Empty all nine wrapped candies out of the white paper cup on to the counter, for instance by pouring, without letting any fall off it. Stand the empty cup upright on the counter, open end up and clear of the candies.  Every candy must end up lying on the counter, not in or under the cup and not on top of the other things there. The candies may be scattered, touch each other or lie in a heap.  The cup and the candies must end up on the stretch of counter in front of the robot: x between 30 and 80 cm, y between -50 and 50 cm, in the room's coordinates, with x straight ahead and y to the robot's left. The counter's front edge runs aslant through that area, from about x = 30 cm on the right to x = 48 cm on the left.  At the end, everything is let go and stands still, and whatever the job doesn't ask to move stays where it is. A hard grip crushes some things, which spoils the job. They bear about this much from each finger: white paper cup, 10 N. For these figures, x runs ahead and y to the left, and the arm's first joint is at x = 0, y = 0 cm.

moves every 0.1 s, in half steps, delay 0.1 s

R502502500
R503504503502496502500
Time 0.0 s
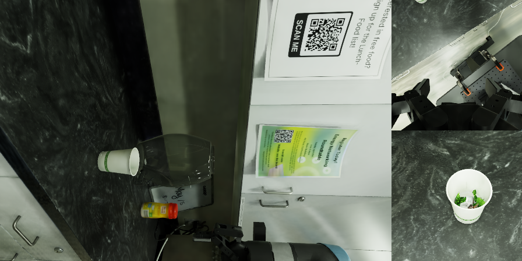C675 R628515180500600500509500400085

R507510508503492505500
R512518513505486507500
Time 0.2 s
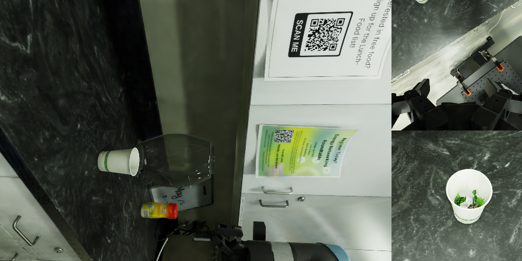C675 R628515180500600500511501401085

R517524516508484510500
R521530517510480512500
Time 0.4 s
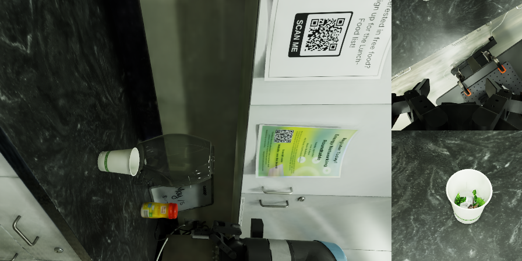C675 R629516182498600502515502401085

R524536520513476513500
R528540523513472513500
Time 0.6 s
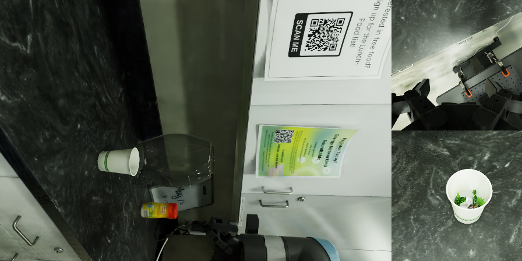C675 R631519184493600506524508403085

R531544525517470514500
R533548526519468515500
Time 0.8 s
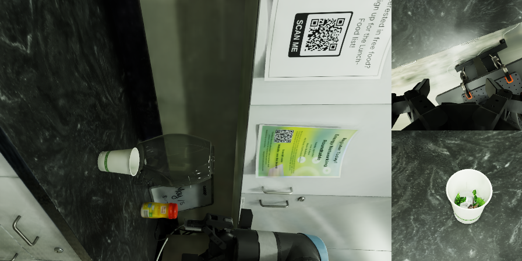C675 R634523187488599510533513406085

R537550527526468514500
R541552528528466512500
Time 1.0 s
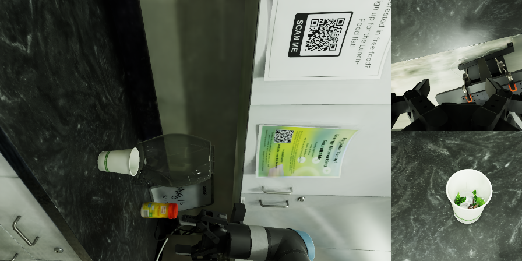C675 R637527189483597515542522412085

R543554526530466511500
R546556524533464507500
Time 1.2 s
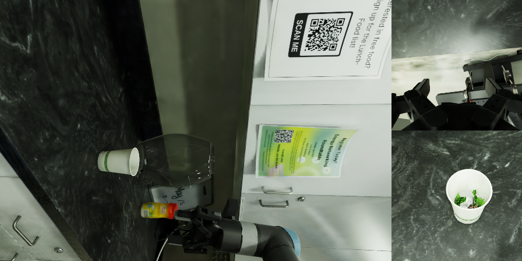C675 R641531192477595522551531419085

R548556523536464506500
R550558523540464505500
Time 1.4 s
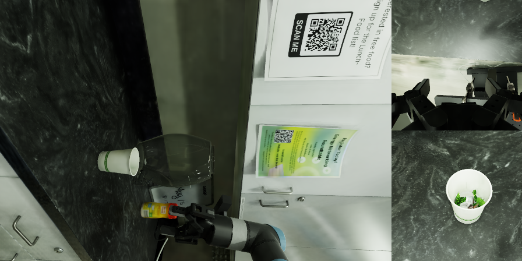C675 R645536195473592530559540430085

R551558521541466501500
R553556518544470497500
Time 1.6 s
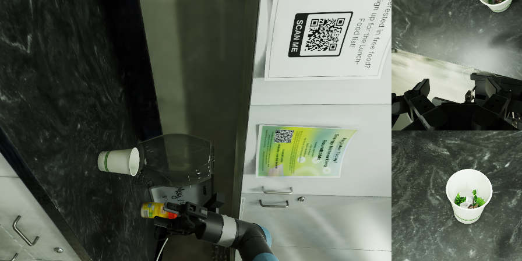C675 R648539197469588536564547439085

R554556514544472493500
R557556513547474492500
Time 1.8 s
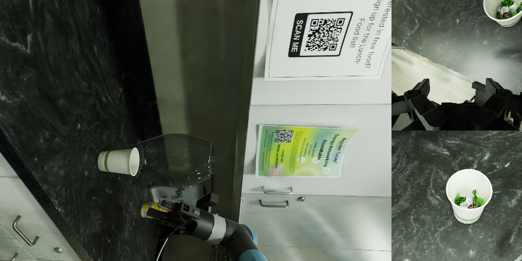C675 R653544199467583544570553453085

R556556508548474488500
R556554506546478486500
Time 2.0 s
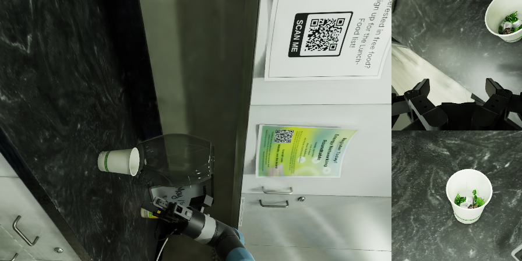C675 R659550200465575555577557471085

R555552502545482481500
R556550498544486479500
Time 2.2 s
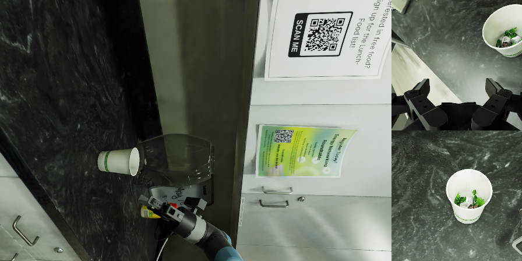C675 R663553201464571561580556482085

R555548494544488477500
R553546491542490477500
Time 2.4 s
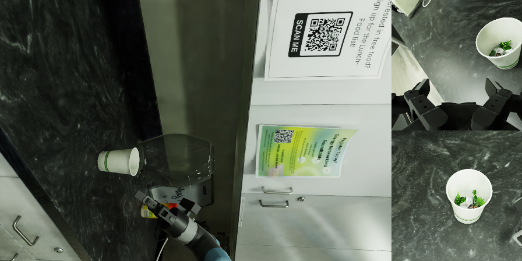C675 R669558201467562571586551496085

R551544491538494476500
R548542488534496475500
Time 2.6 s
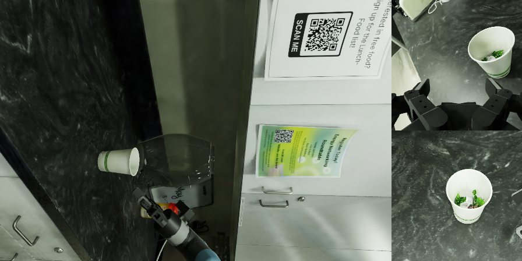C675 R674562201469556577590544505085

R544540485532498474500
R541538482530500476500
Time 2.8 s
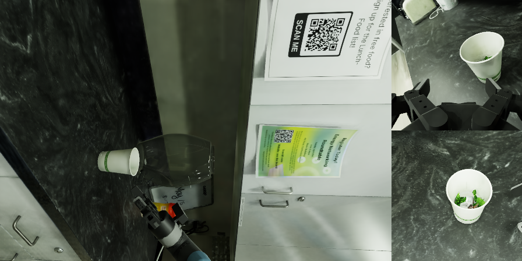C675 R677564200472551581592537508085

R539534482528502477500
R534530483523502479500
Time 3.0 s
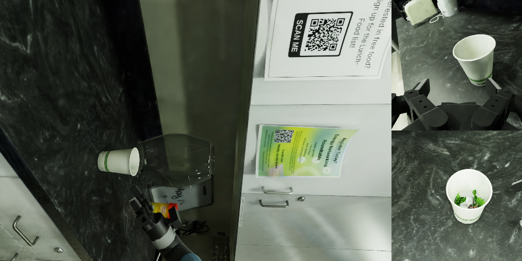C675 R680567199475546585595529512085

R531528482519502480500
R526524483516504483500
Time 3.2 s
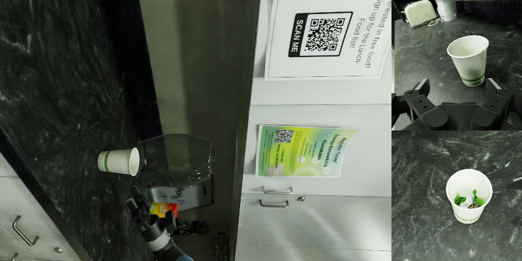C675 R683570198478541588597521514085

R522520484513504487500
R515514489510504492500
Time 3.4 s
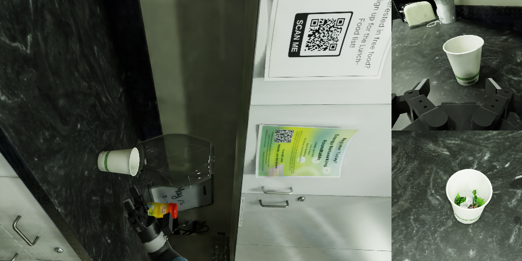C675 R686572197481538590598515514085

R508510492505502495500
R504506493
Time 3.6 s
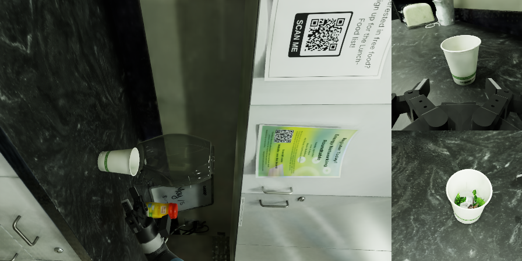C675 R687572197483536592598512514085

R502504492
R501504494
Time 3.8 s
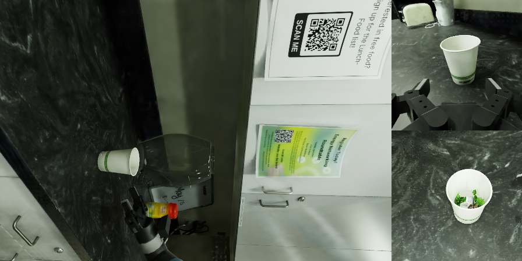C675 R687573197483536592598511514085

R501504494
R501504494
R501502496
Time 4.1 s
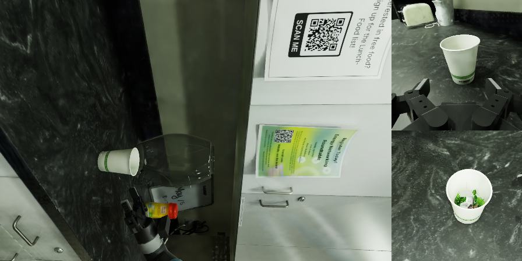C675 R687573196483536592598511514085

hold
hold
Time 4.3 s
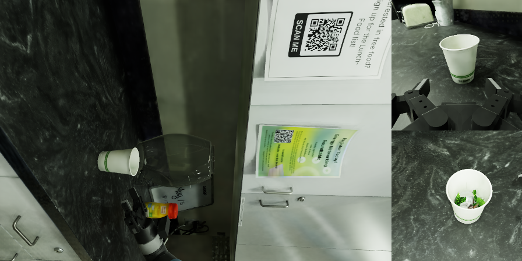C675 R687573196483536592598511513085

hold
R500508537507496497500
R498526620521486490500
R485544699532476485500
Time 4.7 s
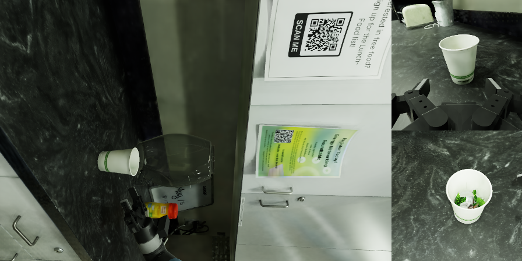C675 R688574199483534593598510514085

R473546695532476487500
R475526613518486494500
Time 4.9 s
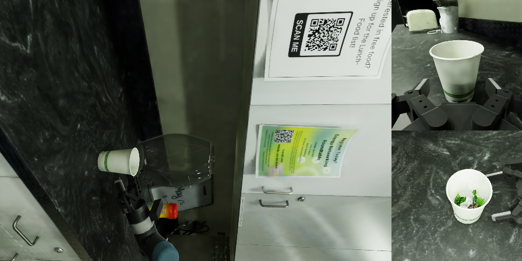C675 R687578217478525594597504522085

R485508540505494497500
R492498510
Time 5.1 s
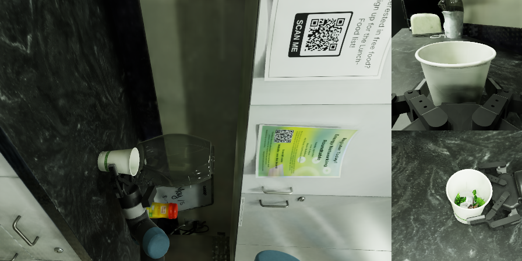C675 R686580225475520595597501525085

R492498510
R492496510
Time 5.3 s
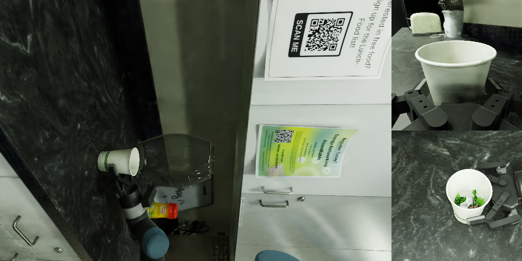C675 R686581225475521595597501525085

R492496510
R494496507
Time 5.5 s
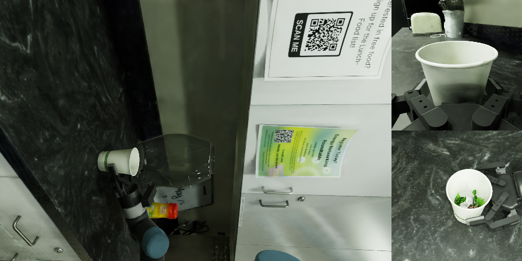C675 R685581226475521594597501526085

R497498505
R499498504
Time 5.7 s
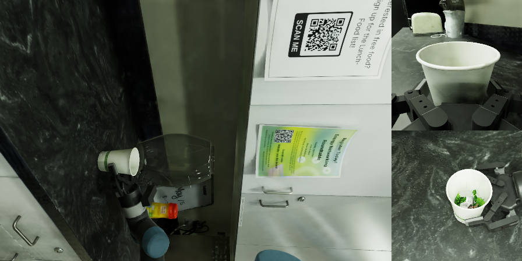C675 R685580226474521594597500526085

hold
hold
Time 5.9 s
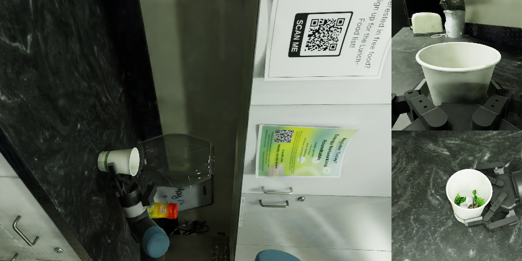C675 R685580226474521594596500526085

hold
hold
R500500500500500500488
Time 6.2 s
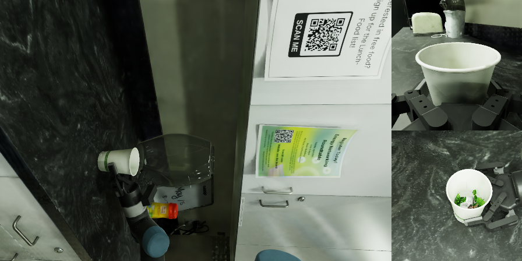C675 R685580226474521594596500526085

R500500500500500500488
R500500500500500500488
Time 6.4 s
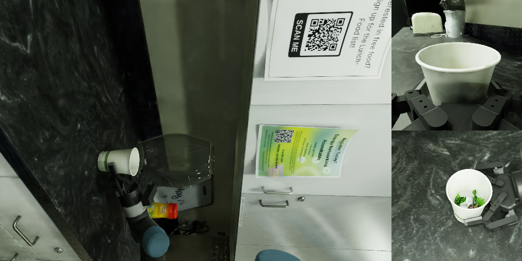C675 R685580226474521594596500526079

hold
hold
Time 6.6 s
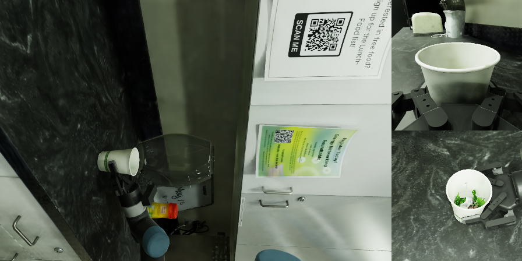C675 R685580226474521594596500526073

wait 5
R500492500
R500486500
R500476500
R500470500
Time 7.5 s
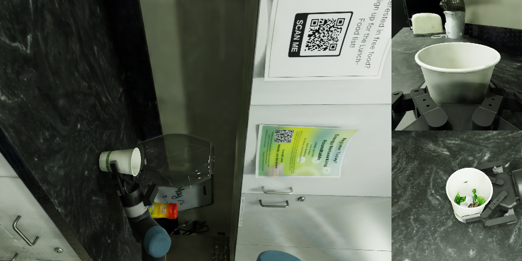C675 R685579226474521594596500526073

R500468500
R498480500
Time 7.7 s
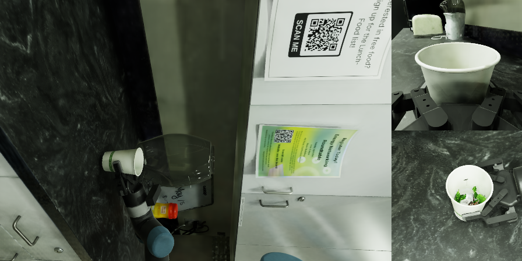C675 R685576226474521594596500526073

R498492500
hold
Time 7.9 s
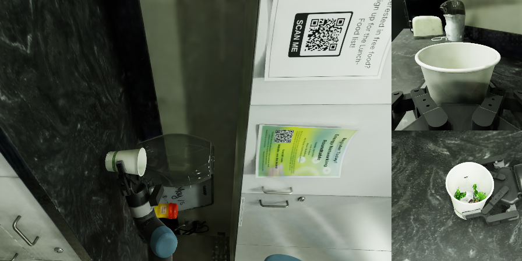C675 R685574226474521594596500526073

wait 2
R502500500498502508500
R502500500497504516500
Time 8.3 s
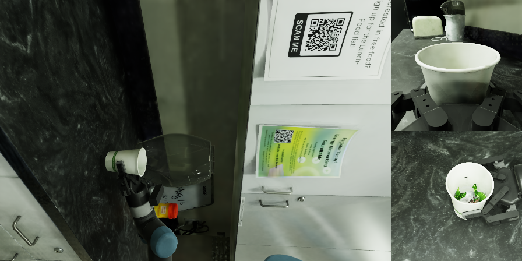C675 R685574226474521594596500526073

R506500501494506527500
R506500501491506533500
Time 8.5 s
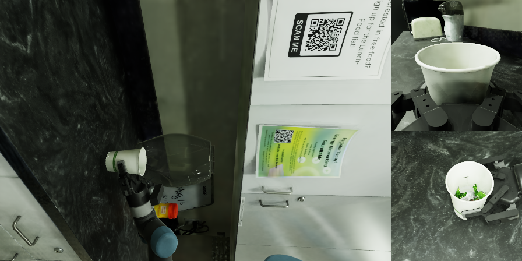C675 R685574226474521594597506525073

R510500502489508541500
R507502504489510543500
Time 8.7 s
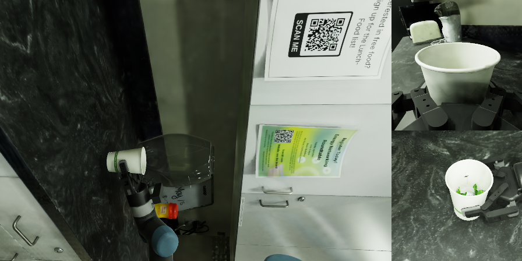C675 R686574227474521594596517523073

R509502504488510544500
R507502504489510543500
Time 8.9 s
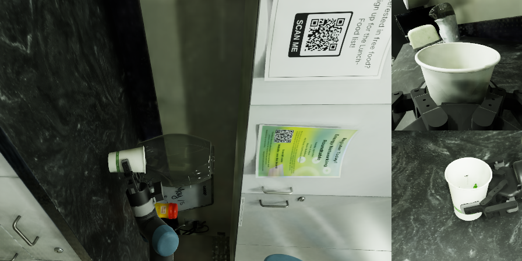C675 R686573227474521594593530519073

R508502502488510544500
R505504503488510544500
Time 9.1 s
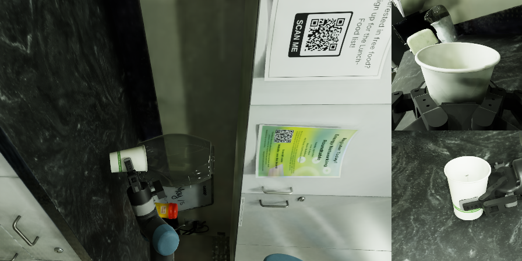C675 R687573227474521594589543515073

R507504504488510544500
R507504504488510544500
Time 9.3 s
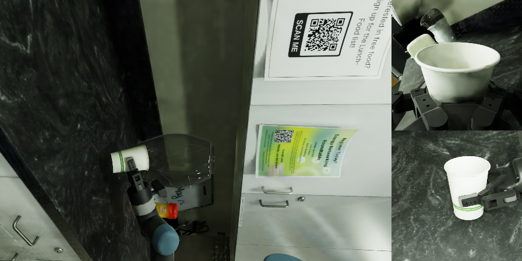C675 R688573227474521594581558509073

R508504502488510544500
R506504501488508544500
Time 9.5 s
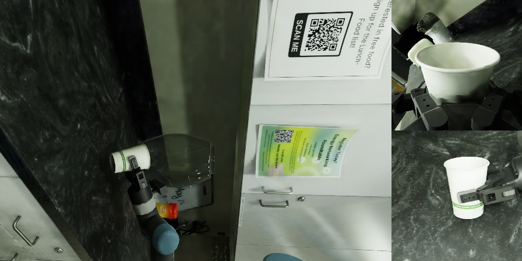C675 R688573228474521594575566505073

R506504501489508543500
R505504503489510543500
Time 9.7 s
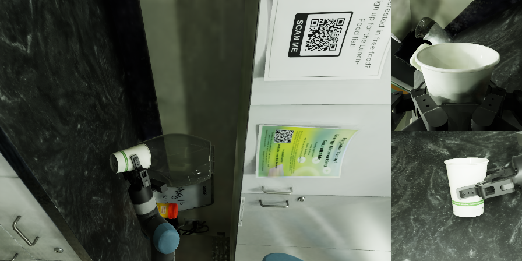C675 R689573228474521594565576501073

R503506503488510544500
R503506503488510544500
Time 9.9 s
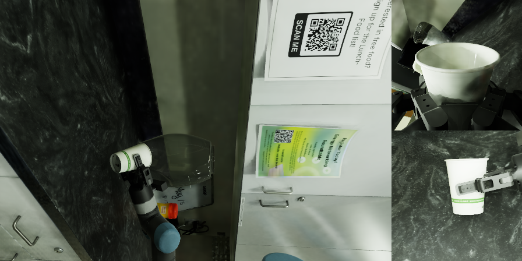C675 R689572228474521594555584496073

R504506501488510544500
R504506501488510544500
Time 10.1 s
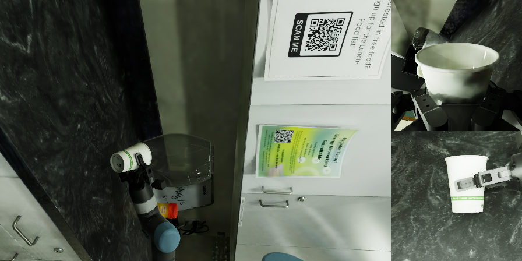C675 R690572228474521594542590492073

R502506500488510544500
R502506502488510544500
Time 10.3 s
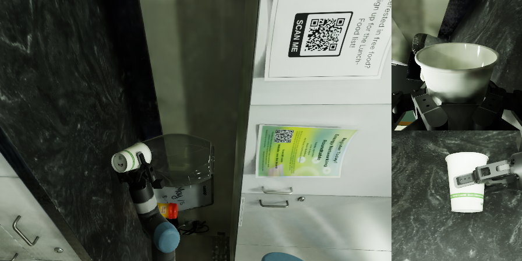C675 R690572228474521594529595487073

R500506502489510543500
R500506502488510544500
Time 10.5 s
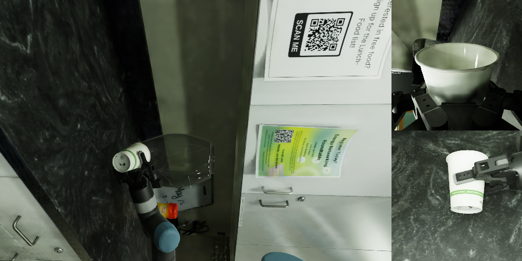C675 R690572228474521594516597483073

R500502500491508541500
R500500500491508539500
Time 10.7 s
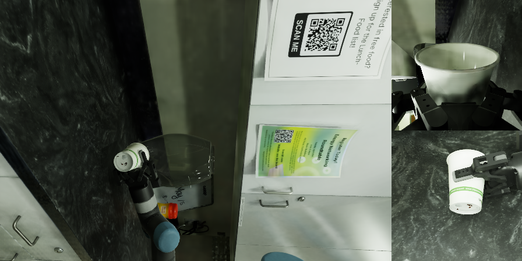C675 R690572228474521594503598479073

R498498500493508533500
R498498500492508529500
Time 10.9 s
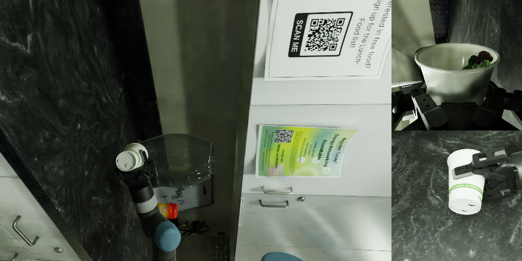C675 R690572228474521594488596476073

R498496498492506527500
R500494498492506527500
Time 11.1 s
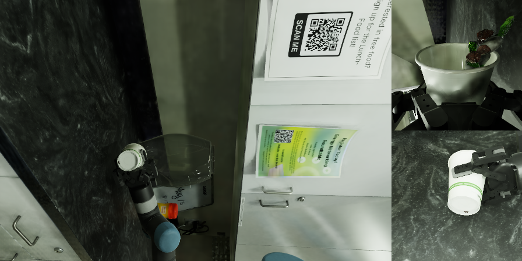C675 R690572228474521594480594474073

R500494498492506527500
R500494498492506527500
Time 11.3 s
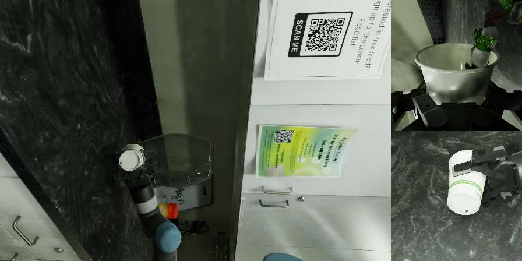C675 R690571228474521594471591472073

R498494498494506527500
R498494498494506527500
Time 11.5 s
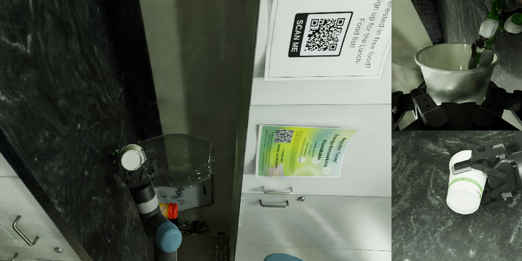C675 R689571228474521594463588470073

R498492498492508527500
R498492498492508527500
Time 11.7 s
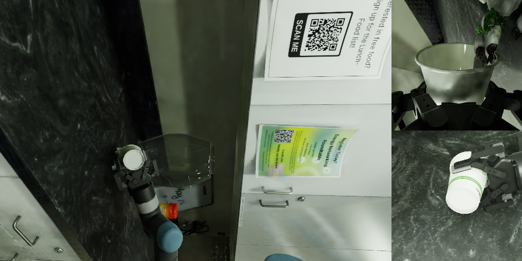C675 R689570228474521594457585469073

R497492497492508527500
R497494497494506527500
